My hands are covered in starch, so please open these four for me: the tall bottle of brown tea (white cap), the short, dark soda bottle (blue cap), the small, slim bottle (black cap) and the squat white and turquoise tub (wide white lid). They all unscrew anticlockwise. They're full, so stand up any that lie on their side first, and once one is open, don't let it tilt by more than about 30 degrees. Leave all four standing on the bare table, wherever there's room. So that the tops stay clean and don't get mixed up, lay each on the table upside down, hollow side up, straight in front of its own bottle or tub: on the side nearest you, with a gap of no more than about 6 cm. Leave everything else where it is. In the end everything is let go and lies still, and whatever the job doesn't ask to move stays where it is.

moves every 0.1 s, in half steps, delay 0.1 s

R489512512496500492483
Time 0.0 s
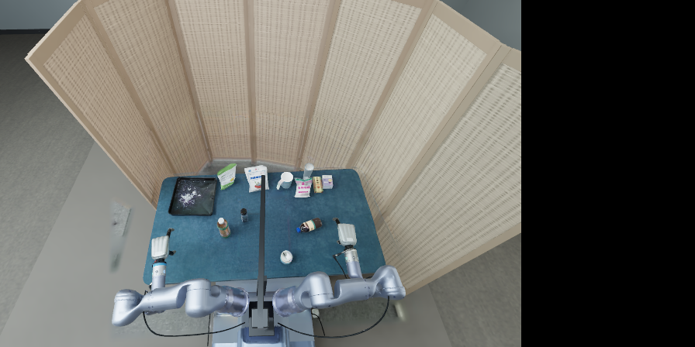C556 R596798359465586537484456588100e613728284 L385799348531580550490450586096e382729271

R481524521493500484483
R466534532489498481493
R464540536485500477500
R462540536485498479500
R464538534487498481500
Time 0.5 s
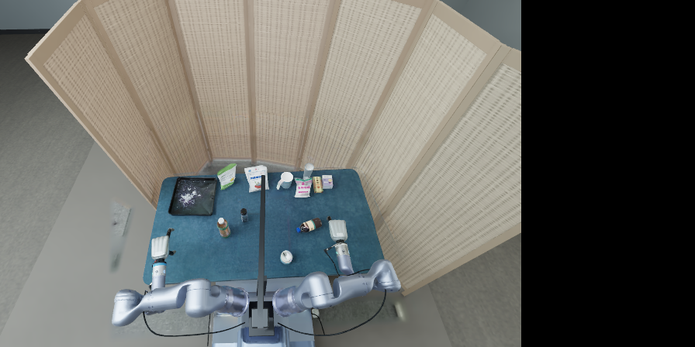C556 R590805366482594529477467592085e612731291 L385799348531580550490450586096e382729271

R471536531489498481500
R469534529489498483500
R475530525491498484500
R473526525491498486500
R477526523491498488500
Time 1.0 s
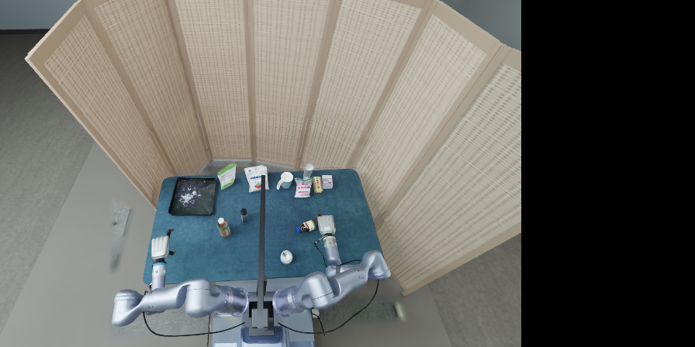C556 R584814373499598520470481594085e609736300 L385799348531580550490450586096e382729271

R477524521492498490500
R481522519493496488500
R483520519492496490500
R485516517494498490500
R485516515494498490500
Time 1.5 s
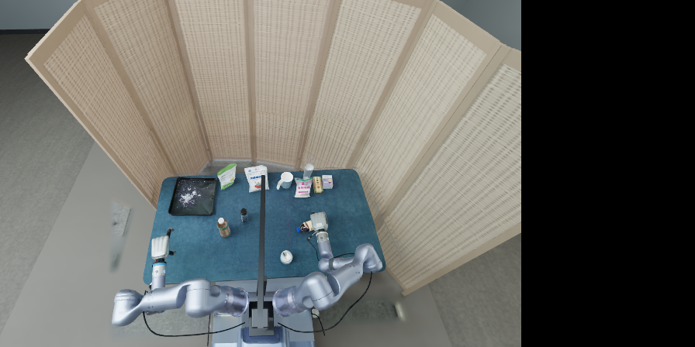C556 R579819378509599513466491594085e605739308 L385799348531580550490450586096e382729271

R485516513494498492500
R489514512496498494500
R492510508
R494508508498500496500
R494508510496498494500
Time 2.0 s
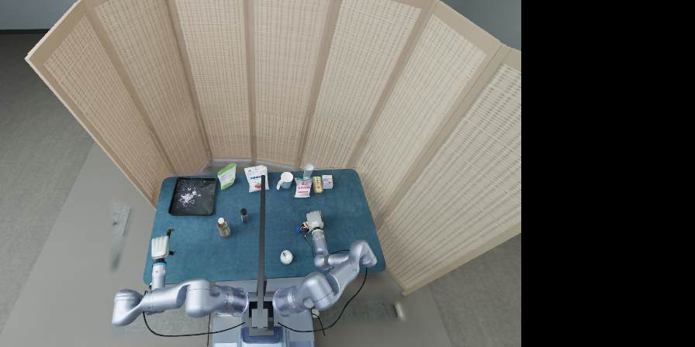C556 R576823380515598510464496593085e602741312 L385799348531580550490450586096e382729271

R494506508
R496506506498500496500
R496508506498500494500
R494504506
hold
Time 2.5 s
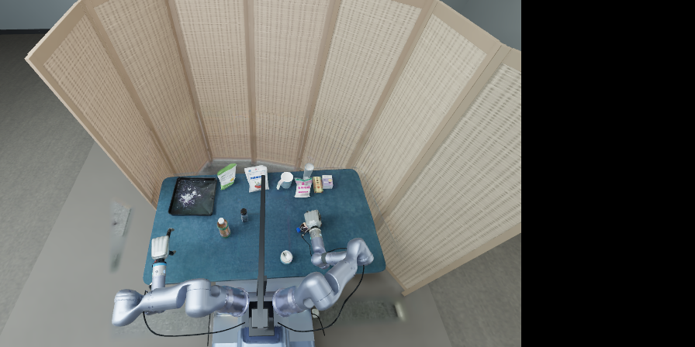C556 R575824382519598508463500593085e600742315 L385799348531580550490450586096e382729271

hold
hold
R498516504 L522496503500504494460
R496532504 L544494506499508488460
R494540502 L564490509499512484479
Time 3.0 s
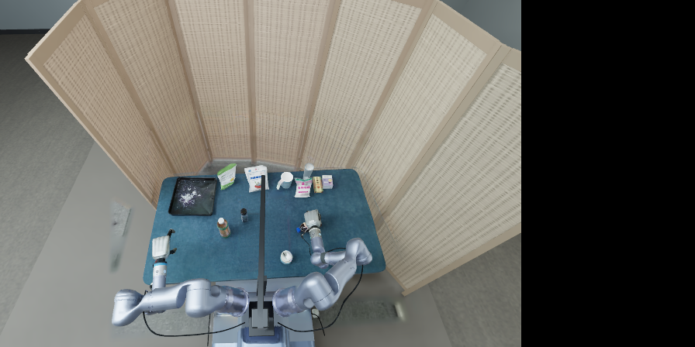C556 R575826383520598508464500593085e599744315 L387799349534579550490450586066e382728271

R496540502 L570490509499512484500
R498530500 L556492507499510488500
R498528498 L556492507497510486500
R500532500 L564490507497510484500
R502528498 L558490507499510486500
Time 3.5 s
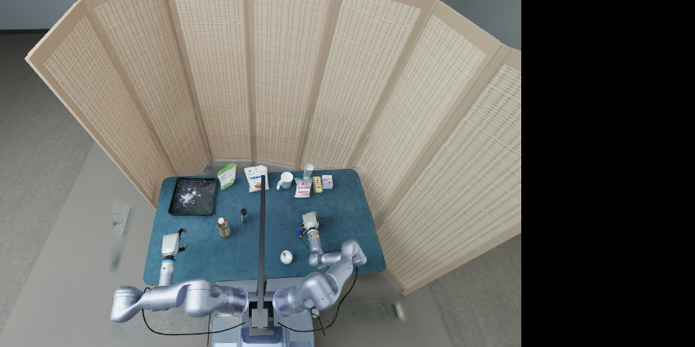C556 R574834384520598508464499593085e596750315 L403797351549574545491453588056e382727274

R502522498 L558492507497510486500
R504522500 L564492509497512484500
R502520498 L558492507497510486500
R502514496 L556492507497510488500
R502510498 L566490507495510486500
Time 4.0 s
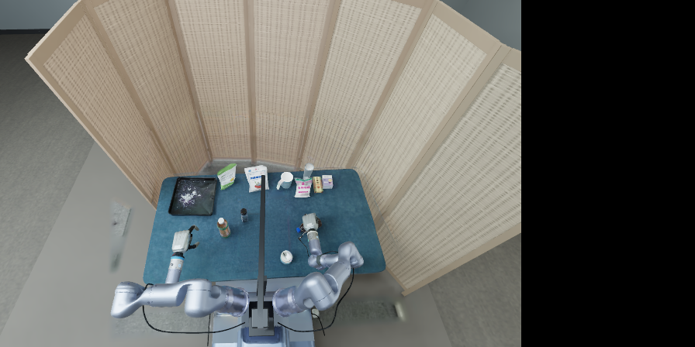C556 R574839384520598508463500593085e594754314 L418794353562568538493456589055e382726277

R502508498 L556492507497510486500
R500506498498500500460 L556492509495510486500
R500504498498500500460 L566492509495510486500
R502502498500500500460 L560490507497508488500
R500502498500500502460 L556492509495508486500
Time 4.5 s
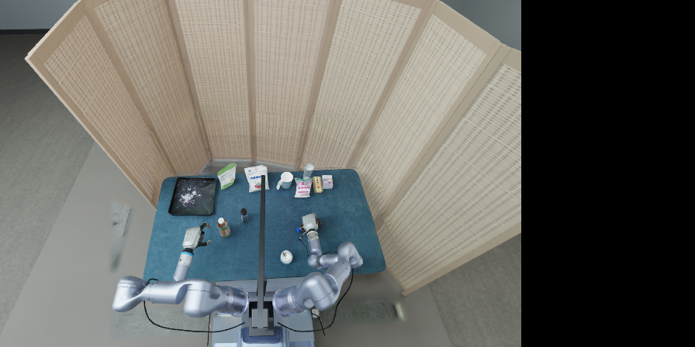C556 R575841384520598508463500593059e594755314 L433792354573561530496460592055e382726282

R500502498500500500460 L564492511493510484500
R500502498498500500460 L560492509495510486500
L560492509495510486500
L566494511493510484500
L558492511495508486500
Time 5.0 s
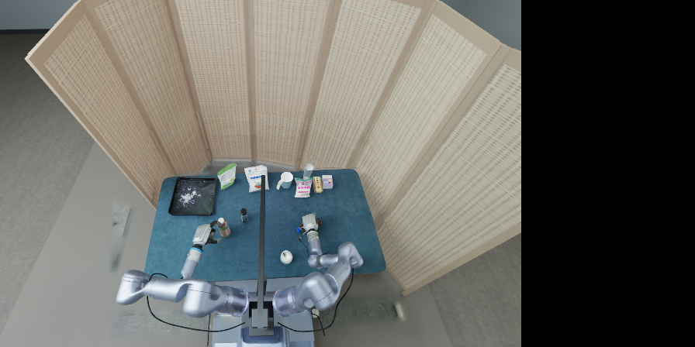C556 R575841384519598508463500593059e594755314 L448790357582553521499465594055e383729287

R494486498500500506490 L558496511493508488500
R488472499499500512490 L565496515491510486500
R488470501502498510490 L559496513493510486500
R480470507501498518490 L557500515493510486500
R464472504501498528490 L565504519491510484500
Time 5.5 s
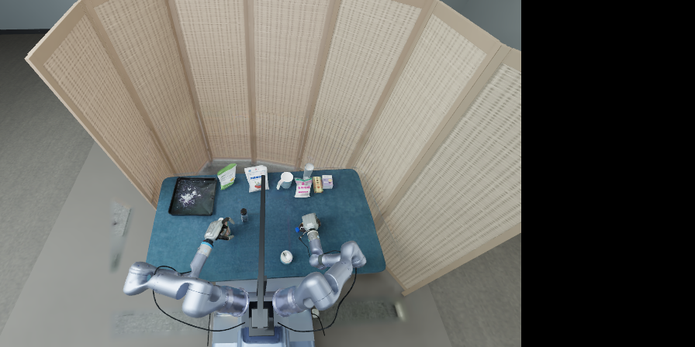C556 R572837383511599506463499593059e596751314 L463789360590543511502472596055e385732295

R472474507501498520490 L551502514493508488500
R470478505501498522490 L547506518493508488500
R460476506499498532490 L555512527491510486500
R452474506496496536490 L563514529491512486500
R452474506496496536490 L557516527491512486500
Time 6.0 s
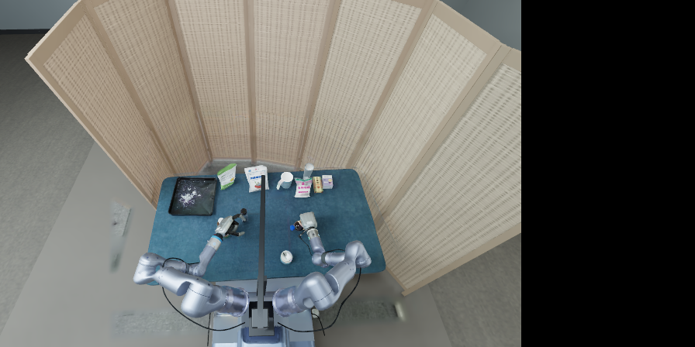C556 R562833382484599502464492593059e599747313 L476791365595532500507479597055e390737304

R452476506496496536490 L549518526491510488500
R452478506494496536490 L547518526490510490500
R454480506494498534490 L543516526490508490500
R456482506493498532490 L539518524492508490500
R452484504490498534490 L537516522492508490500
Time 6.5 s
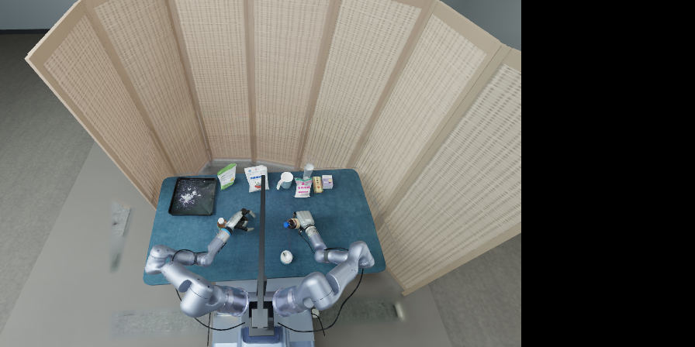C556 R549829382451587495466487593059e601744312 L488795372597520490512486598055e397741313

R452486506490498534490 L537516520492508492500
R450486506490498534490 L533514520494506494500
R448488504490496534490 L531514517494506494500
R450488504489496532490 L529510515494506494500
R452490506489496530490 L527510515494506496500
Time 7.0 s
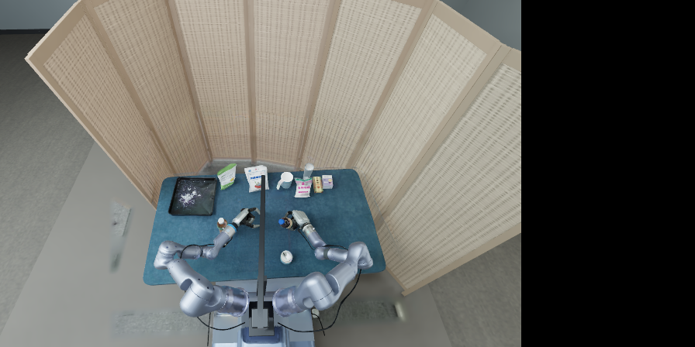C556 R536827382424563484471489595059e600747312 L496800378598511484517492598055e403745319

R454490506491498528490 L525510513494506496500
R458492504491496524490 L523510513496506496500
R460492504491498522490 L522510511496506496500
R464492504491498520490 L522510511496504496500
R464492502491498520490 L520508511496504496500
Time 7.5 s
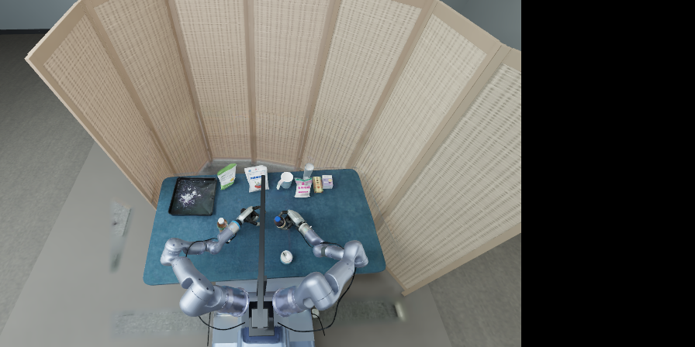C556 R527827382413544478472493596059e597749314 L501802381598506480520496598055e407746322

R468492503493496516490 L520508509496504496500
R480494503498498508490 L512504505
R482494503498498508490 L510504502498502500500
R480492503495500512490 L510504506498502498500
R482494503498498508490 L510504506
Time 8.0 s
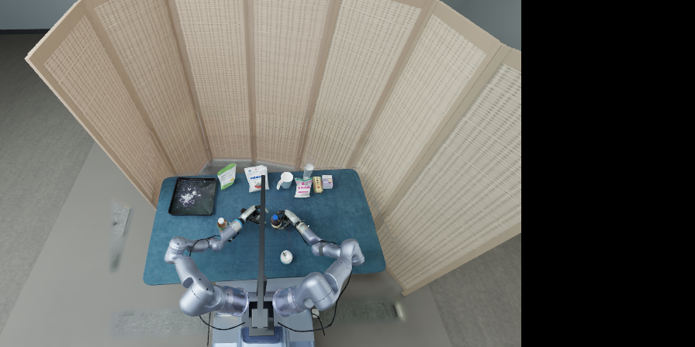C556 R521826382408531475473497596059e594751316 L504803383597503478522498597055e410748324

R484494501498498508490 L510504504498502500500
R484494503498498508490 L510504504496502498500
R484492503498498508490 L510504504
R484492503498498508490 L510504502500502500500
R484492503498498506490 L510504502498504498500
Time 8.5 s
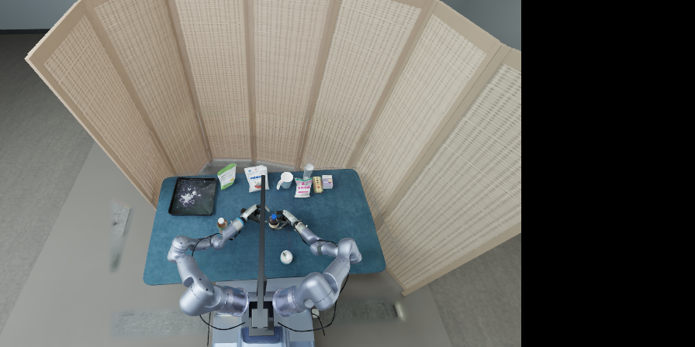C556 R518826382406523473473500596059e592752318 L506804384597501477523499597055e413749325

R488492501 L506502502
R494492502 L502504500
R496494502
R496494502
R496492504
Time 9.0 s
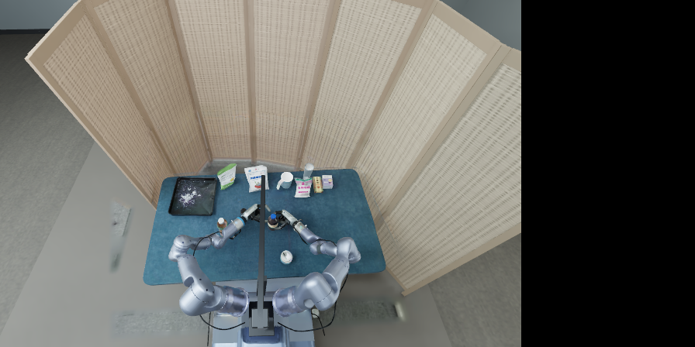C556 R517826382406521472472501596059e592752319 L507805385597500476524500597055e414749326

R496492504
R496494504
R498494502
R498496502
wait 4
L514498499
L528496497
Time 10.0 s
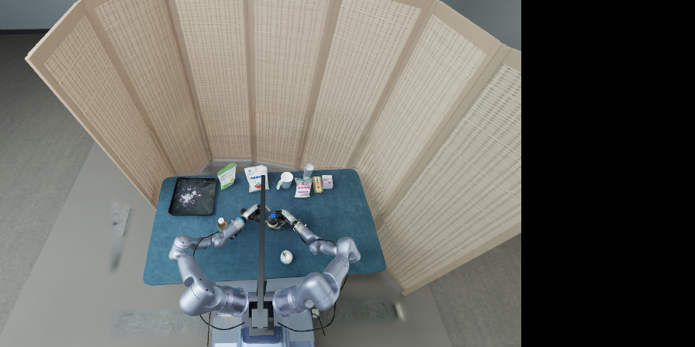C556 R516825382406521472472500596058e591752319 L507805385597501475525500597055e414749326

L524494497
L518496499
L516498499
L516496499
L510496498
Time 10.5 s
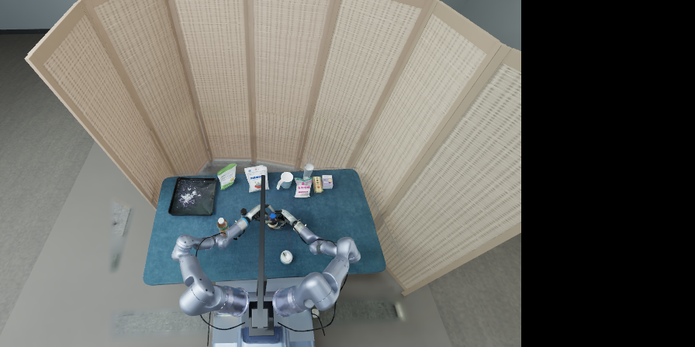C556 R516825382406521472472500596058e591752319 L513804384597501475525500597055e416750326

L508498498
L506498500500498500460
L504498500500498500460
L502496502500498500473
L500498502500500500477
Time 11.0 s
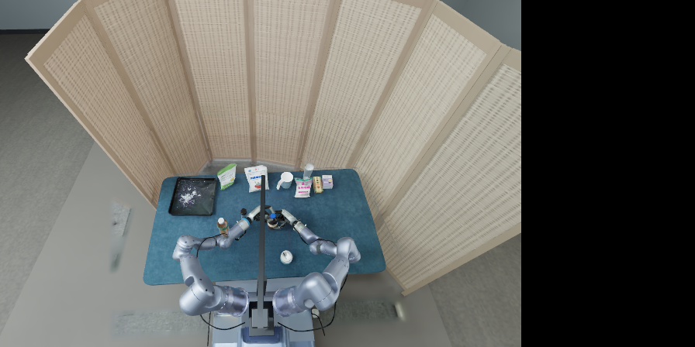C556 R516825383406521472472500596059e592752319 L514805384597501476524500597028e417751326

L500498502500500498477
L500498500500500500477
R500502498500512500490 L500498500500494500490
R500502498500522500490 L500498500500488500490
R500500496496532506490 L500498500498480496490
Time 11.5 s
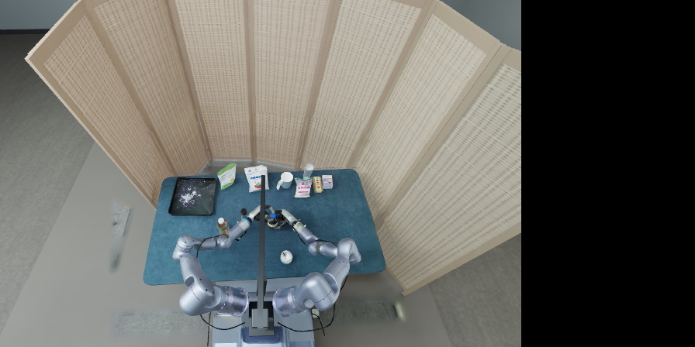C556 R516825383406524477476498597059e592754317 L514805384597503478522499597028e417751326

R500500498496536506490 L500496502496478496490
R498500498496540508490 L500496502496476496490
R498500498496540506490 L498496502498476496490
R498500498496538504490 L498496500498476496490
R498500498498538504490 L500496502500476498490
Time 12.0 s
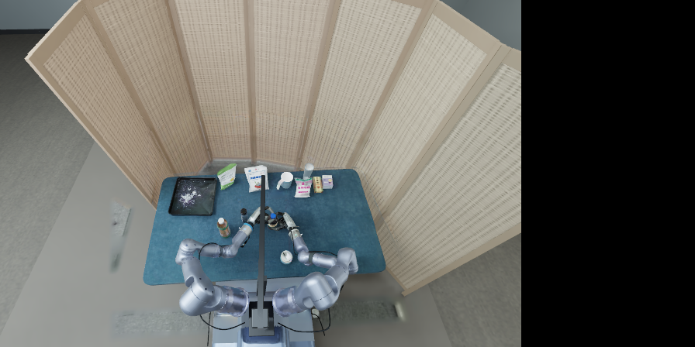C556 R516825382403523507506499600059e590763310 L514804384600502496504500600028e419757324

R498502498498538504490 L502498500500478498490
R498502498498538504490 L502498500498478498490
R498500498500538502490 L500496500498478498490
R498500498500536502490 L500496500500478496490
R498502498500536502490e430534505 L500498500500478498490
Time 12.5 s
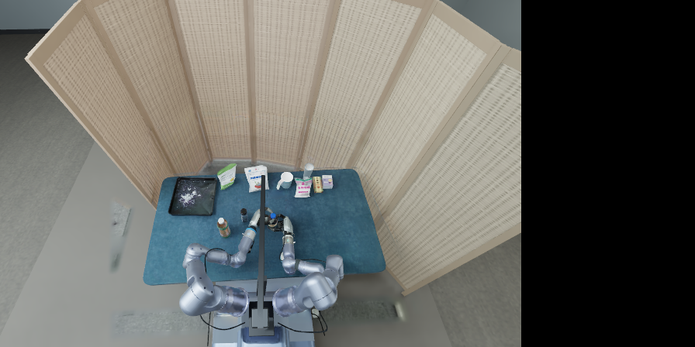C556 R515825382411521541542500591058e577776306 L514804383598502518482500598028e426764321

R496500498500536502490e423526514 L500498500500476498490e546518500
R496498500500522500490 L500492500500486498490e532500511
R496498500 L500490500
L498490502
Re499488522 L498496502
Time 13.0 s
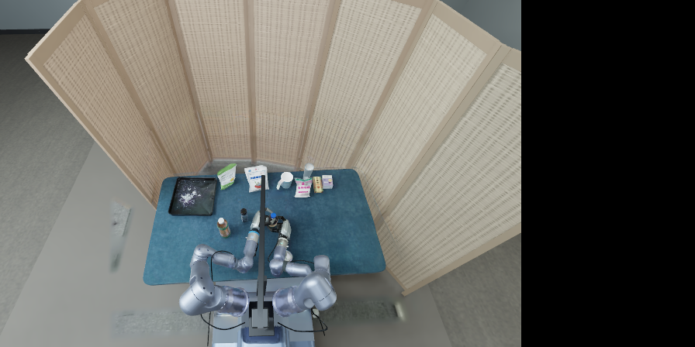C556 R515825382419521555556500583058e567780307 L514803383596501527473500596028e432766321

Re499488522 Le506494508
Le506494508
hold
hold
hold
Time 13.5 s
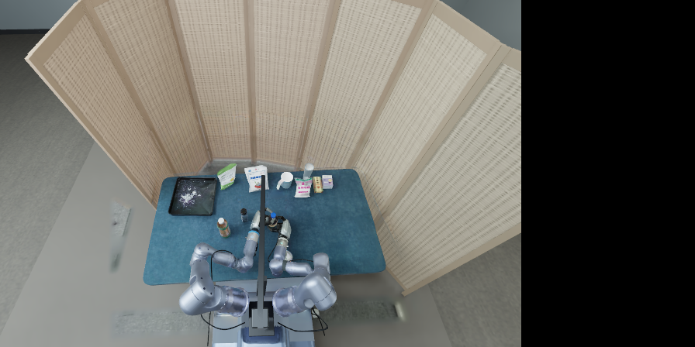C556 R515825382419521555556500583058e566779309 L514802383596501527473500596028e432765322

hold
hold
hold
hold
L500478500
L500456500
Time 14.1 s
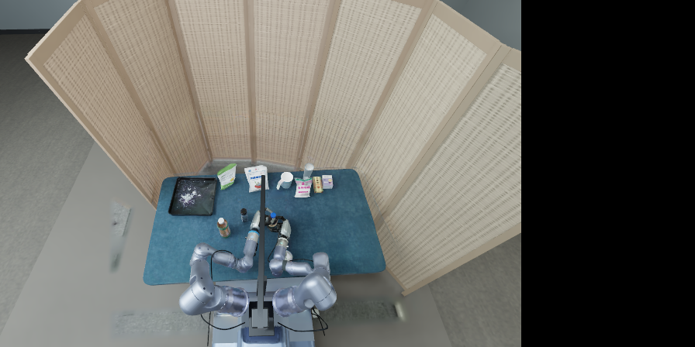C556 R515825382419521555556500583058e566779310 L514802383596501527473500596028e432764323

R499496514500498500490 L500470500502504506490
R499492526e502474538 L498500500501510514490
R500484550500494500490e504462552 L496518498503514522490e491464526
R501482566500492498490 L496518496505518524490e493460528
R501482560 L498514496505514520490
